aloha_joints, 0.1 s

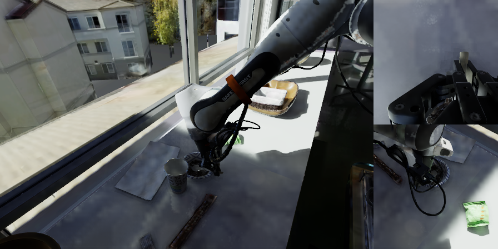R joints -5 34 15 -104 -7 116 13, 540 100 46, -37 0 -93, 0 100 0, 11. Camera 317 556 613, 50 -66 -56, -82 -57 -7
[-0.082, 0.597, 0.266, -1.809, -0.117, 2.032, 0.234, 0.12]

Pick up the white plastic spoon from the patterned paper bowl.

[-0.083, 0.602, 0.267, -1.797, -0.116, 2.025, 0.233, 0.00]
